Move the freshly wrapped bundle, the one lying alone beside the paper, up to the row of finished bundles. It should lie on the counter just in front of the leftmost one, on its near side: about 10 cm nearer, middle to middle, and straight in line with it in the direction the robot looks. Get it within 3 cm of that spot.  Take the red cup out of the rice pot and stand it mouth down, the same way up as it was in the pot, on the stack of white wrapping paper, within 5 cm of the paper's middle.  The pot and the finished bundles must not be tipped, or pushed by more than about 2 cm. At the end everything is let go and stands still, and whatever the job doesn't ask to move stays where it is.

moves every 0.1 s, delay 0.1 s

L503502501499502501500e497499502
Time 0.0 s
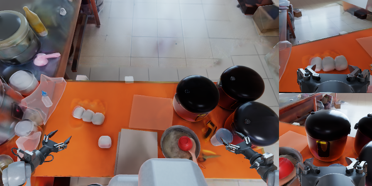C563 R630742314470556577593501536090e623712168 L405745316529558576593501463089e406713175

L510508505497506503500e489495510
L520516510495512506500e478490520
L529525512493518508500e469486530
L536532511491522511500e464483541
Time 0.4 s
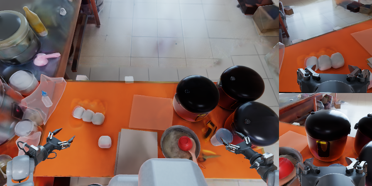C563 R630742314470556577593501536090e623712168 L412749318535564569587505451089e400710181

L540538509489525513500e463481550
L544541505489529513500e464480559
L544544499489531513500e468481565
L540545494489530514500e474483568
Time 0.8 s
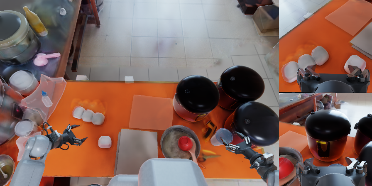C563 R630742314470556577593501536090e623712168 L429765322543580543560511420089e385703203

L537543490489530514500e481486569
L533539487490529513500e488489567
L526534487492525511500e494491559
L520529488494521509500e498495549
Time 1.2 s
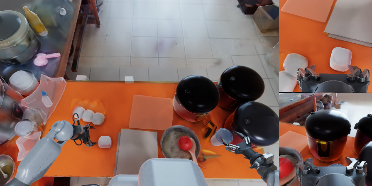C563 R630742314470556577593501536090e623712168 L446784317535593510514505401089e378697232

L514521490495516507500e501498537
L508512494497509504500e501498522
L502504499499503501500e501498508
hold
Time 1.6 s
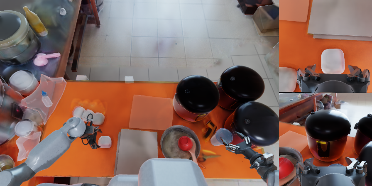C563 R630742314470556577593501536090e623712168 L450790314530595501499501400089e377696244

hold
hold
hold
L502505499
L504510497501501500500
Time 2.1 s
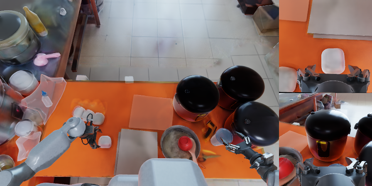C563 R630742314470556577593501536090e623712168 L450790314530595501499501400089e378696244

L504512495
L505512495
L505513497
L504513497
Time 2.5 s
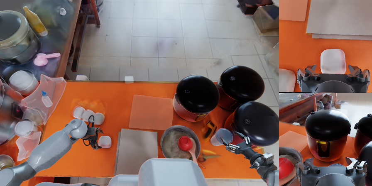C563 R630742314470556577593501536090e623712168 L451795313530595502498502400089e378696246

L503513497
L503513498
L503512498
L503511498
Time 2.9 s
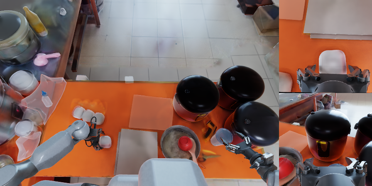C563 R630742314470556577593501536090e623712168 L453800313530595502498502400089e378696249

L502508498
L501506498
L500503499499501500466
L500501499499501500466
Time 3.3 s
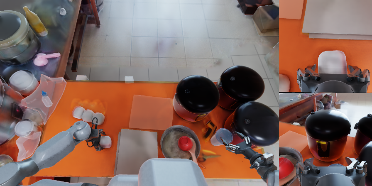C563 R630742314470556577593501536090e623712168 L454802313530595501498502400085e378696251

L500501500500500500475
L500501500500500500487
L499501500500500501488
L499501500500500501488
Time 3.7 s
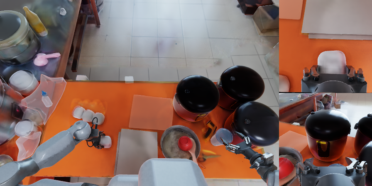C563 R630742314470556577593501536090e623712168 L454802313530595501497501400067e378696251

L500501499500500500488
L500495499
L499490499
L490477506
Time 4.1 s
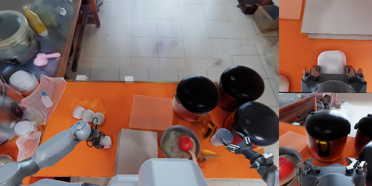C563 R630742314470556577593501536090e623712168 L454802312530595500497501400067e378696250

L481467512
L471468520502498500490
L465472522501497500490
L462474523
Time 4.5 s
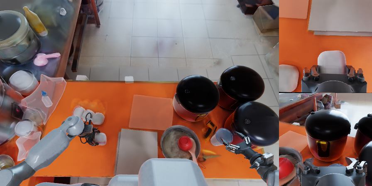C563 R630742314470556577593501536090e623712168 L445791316530595500498500400067e378696245

L462473524
L477484515
L492494507
hold
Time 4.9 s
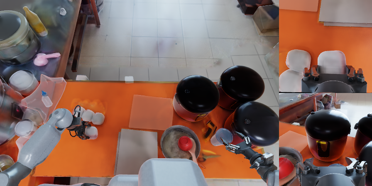C563 R630742314470556577593501536090e623712168 L434783323530595501499501400067e377695243

hold
L497502502e500500499
L486508510500499500490e500500504
L472516519500498500490e501499511
L460523525500497499490e502499516
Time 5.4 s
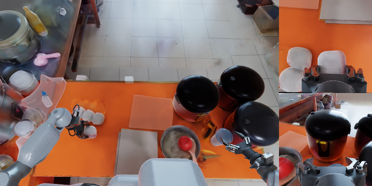C563 R630742314470556577593501536090e623712168 L430785326530595501499501400067e378695244

L452527526499497500490e502500519
L448527524499496501490e503501520
L452524520500497501490e503501518
L459519515e503501514
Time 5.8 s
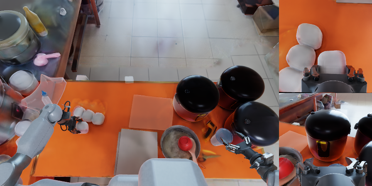C563 R630742314470556577593501536090e623712168 L412795336531595502502501400067e378695251

L474512508e502501509
L489505504e501500503
L498501501
hold
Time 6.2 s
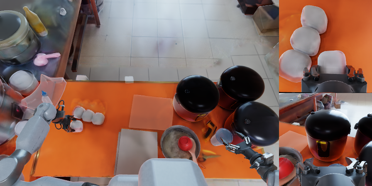C563 R630742314470556577593501536090e623712168 L403800339530595502503501400067e379696255

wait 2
L501502501500499500490
L501503501
L501504500
L500504500
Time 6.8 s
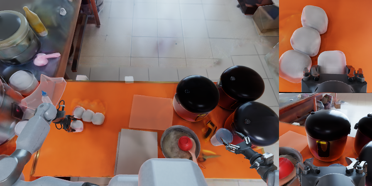C563 R630742314470556577593501536090e623712168 L403800339530595502504501400067e379696255

L500504500500499500490
L500504500
L500505500
L500504500
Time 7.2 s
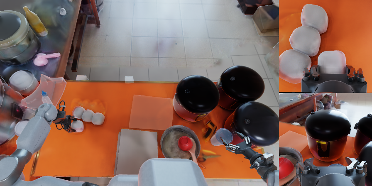C563 R630742314470556577593501536090e623712168 L403802339530595502504501400067e379696256

L500504500
L500504500
L500505500
L500500500
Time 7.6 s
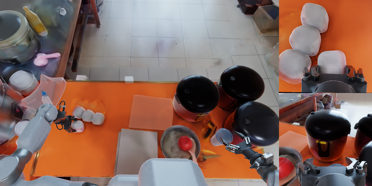C563 R630742314470556577593501536090e623712168 L404803339530595503505501400067e379696256

L500500500
hold
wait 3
L500500500500500500516
L500500500500500500516
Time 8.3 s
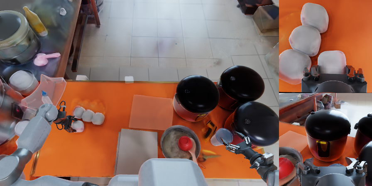C563 R630742314470556577593501536090e623712168 L404803339530595503504501400068e379696256

L499498500500500500512
L499497500
L497477499
L494457497
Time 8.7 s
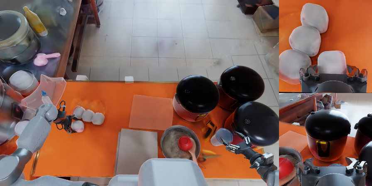C563 R630742314470556577593501536090e623712168 L403801338530595502504500400082e379696255

L496449492502500500507
L500452483502500500507
L503454477501500499505
L504455476
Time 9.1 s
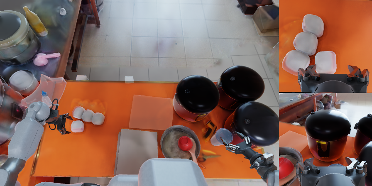C563 R630742314470556577593501536090e623712168 L401782333530595502505500400088e378695245

L503473487
L502492497
hold
hold
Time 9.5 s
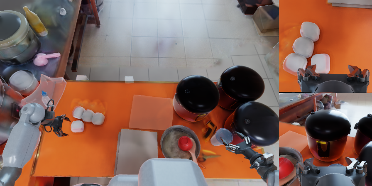C563 R630742314470556577593501536090e624712168 L402773328530595503505501400088e377696238

hold
R498501500499498499500e504496502
R492503501495493495500e515485509
R483505503491485489500e530471520
R473509504487478485500e541461533
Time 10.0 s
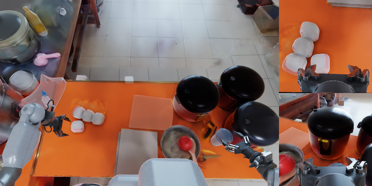C563 R628743314468561572591498542090e628708171 L402773328530595503505501400088e377696237

R464515504485473484500e548456547
R455520504483469485500e549458561
R448525501483467487500e547465573
R442527498484466490500e540476580
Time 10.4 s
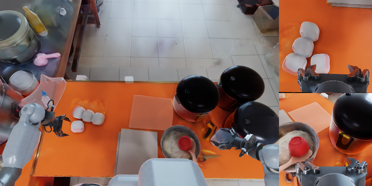C563 R610751315461584538562494578090e646692194 L402773328530595503505501400088e377696237

R441528493485468493500e532489581
R444526490487471496500e523501576
R450523489489476499500e515509565
R461517490492483500500e508512550
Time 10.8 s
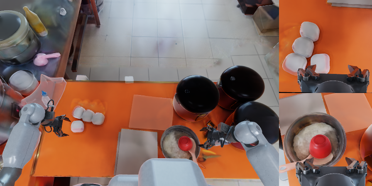C563 R588761311459591504526507596090e657689220 L402773328530595503505501400088e377696237

R475511493495490501500e504510530
R489504498498496501500e501505513
R497501500
hold
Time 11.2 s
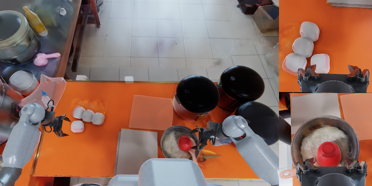C563 R582764309458591497518512598090e658691230 L402773328530595503505501400088e377696237

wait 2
R497506500
R495511500500499499500
R495508497
R494508497
